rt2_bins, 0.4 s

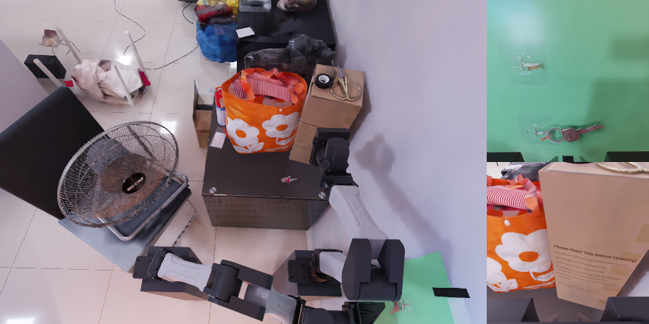R 378 -250 312, 90 0 -43, 0 -100 0, 22. L -94 -372 287, 0 -99 11, 1 -11 -99, 24. Camera -119 4 1101, 49 0 -87, 2 -100 1

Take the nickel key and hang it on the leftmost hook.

0 128 128 128 128 128 128 179 128 156 127 128 128 127 173
